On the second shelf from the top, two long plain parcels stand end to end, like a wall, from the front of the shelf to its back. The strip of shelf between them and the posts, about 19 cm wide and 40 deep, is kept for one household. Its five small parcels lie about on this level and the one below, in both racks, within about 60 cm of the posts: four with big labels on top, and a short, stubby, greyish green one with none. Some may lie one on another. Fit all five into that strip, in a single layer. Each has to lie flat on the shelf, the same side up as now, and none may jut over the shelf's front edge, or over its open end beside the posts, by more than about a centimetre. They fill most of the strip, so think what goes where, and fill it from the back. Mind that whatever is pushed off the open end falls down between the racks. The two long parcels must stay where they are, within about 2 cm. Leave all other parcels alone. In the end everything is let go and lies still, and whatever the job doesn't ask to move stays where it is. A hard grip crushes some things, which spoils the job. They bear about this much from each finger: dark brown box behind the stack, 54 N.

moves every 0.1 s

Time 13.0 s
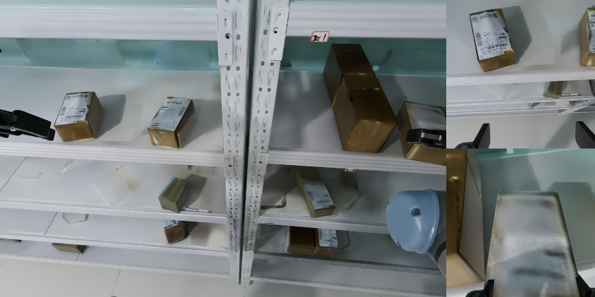C548 R610611350519572567596501472074 L407588340506587549599500488087

R468502395499505500490
R478510409500504500490
R487513431500504500490
R493511455
R497509474
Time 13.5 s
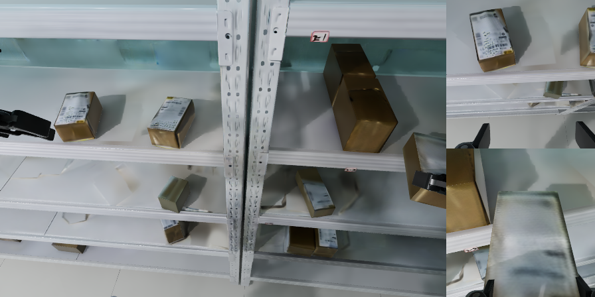C548 R603612325522572566595501468074 L407588340506587549599500488087

R499506486
R500504493
R500503497
R500502498
R500502499
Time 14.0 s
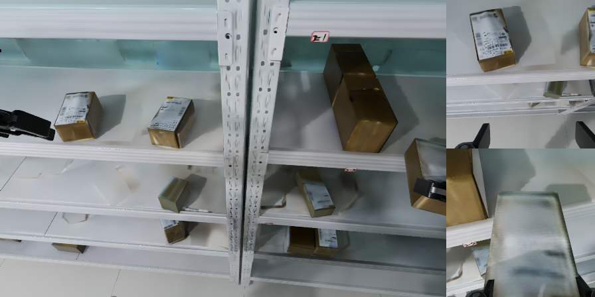C548 R602613323522572566594501467074 L407588340506587549599500488087

hold
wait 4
R495501502500499500490
R482503507500497500490
R462506512500494500490
R441509517500490500490
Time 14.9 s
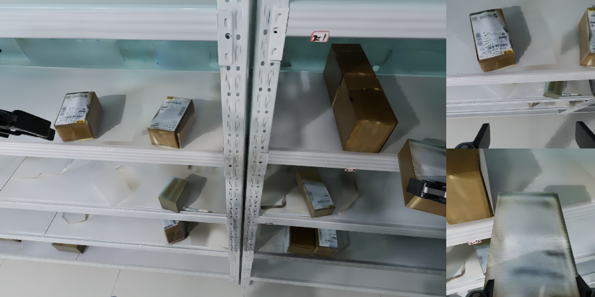C548 R598614324521572566595501469074 L407588340506587549599500488087

R421511518500487499490
R407512517501485499490
R401512514502484499490
R402511509502484499490
R413509504503486500490
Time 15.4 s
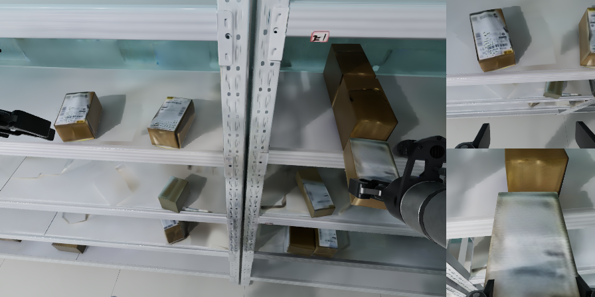C548 R572618329511571569599500484074 L407588340506587549599500488087

R432507501502489500490
R455504500502493500490
R474502499501496500490
R487501499
R494500499
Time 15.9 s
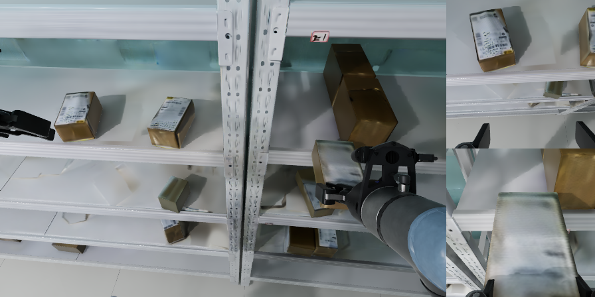C548 R558619329506570571600500491074 L407588340506587549599500488087

R497500500
hold
hold
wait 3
R501501506502500500490
R502503511504500499490
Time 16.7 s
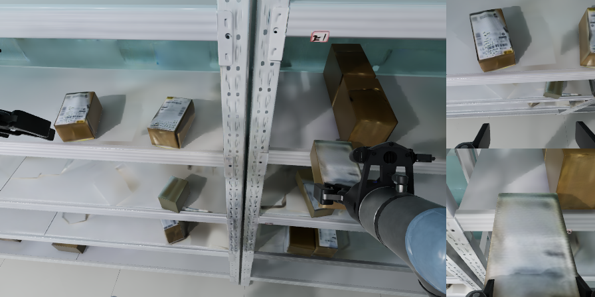C548 R558619330506570571600500492074 L407588340506587549599500488087

R503503517504500499490
R503503521503500499490
R503502523
R502502518
R502501519
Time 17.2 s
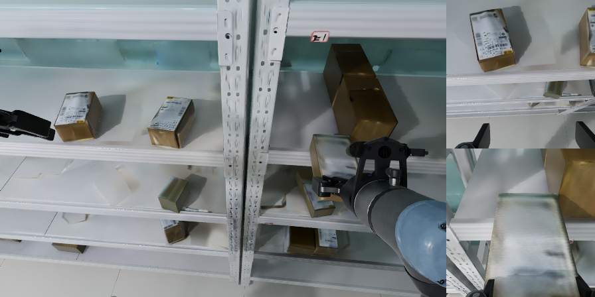C548 R558620335507568573600500491074 L407588340506587549599500488087

R502501520
R502501522
R502502523
R502502524
R502502522
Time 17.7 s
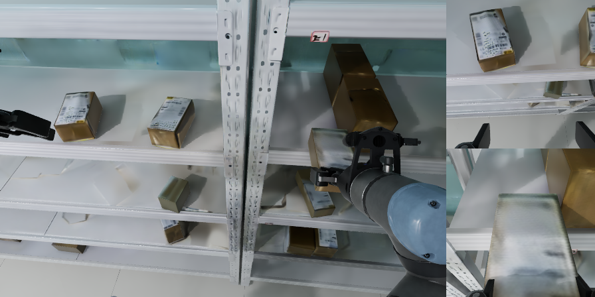C548 R559621342507568573600500491074 L407588340506587549599500488087

R503502523
R503502523
R503502524
R503502524
R502502525
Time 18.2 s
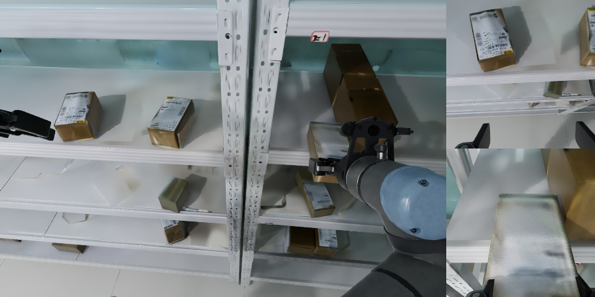C548 R560622349507568573600500491074 L407588340506587549599500488087

R502501523
R502501523
R502501523
R502502524
R503502524
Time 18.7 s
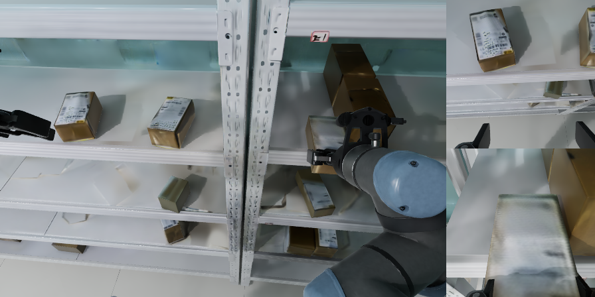C548 R560623356507568573600500491074 L407588340506587549599500488087

R503502525
R503502523
R502503521
R502503519
R501503515
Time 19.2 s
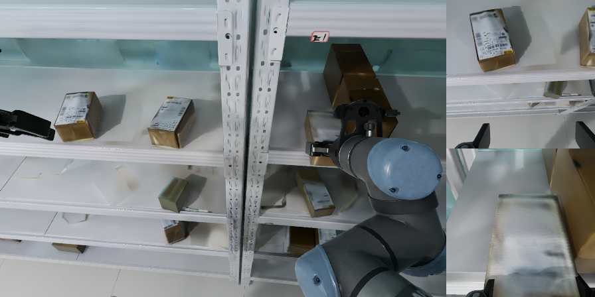C548 R561624362507568573600500491074 L407588340506587549599500488087

R501503511
R501503507500499500514
R501502505500499500513
R501501502500499500513
R500500501500500500513
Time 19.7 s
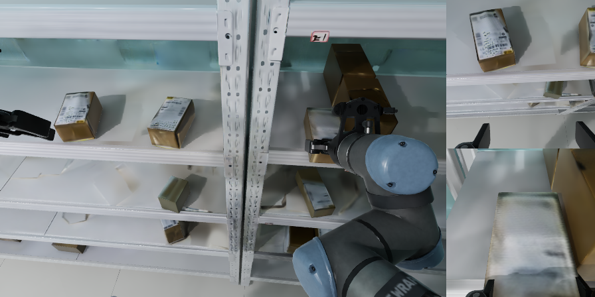C548 R561625364506568573600500492081 L407588340506587549599500488087

R500499500500500500513
R500498499
R499495494
R499491489
R498488485
R498487482
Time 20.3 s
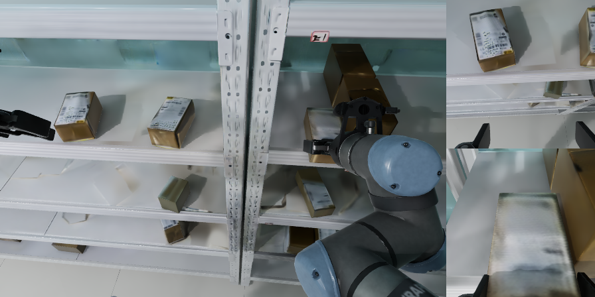C548 R561623362506568573600500492087 L407588340506587549599500488087

R499487483
R499487482
R499486482
R498486481
R498485481
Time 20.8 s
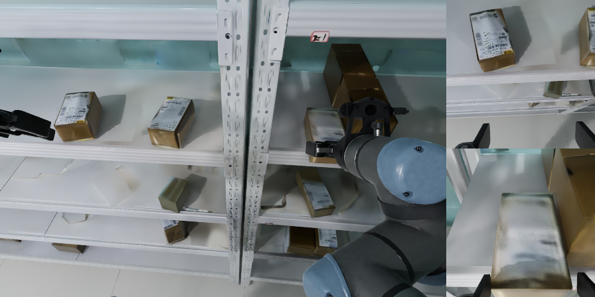C548 R561619357506568573600500492087 L407588340506587549599500488087

R498486482
R499489486
R499493491
R500496494
R500498497
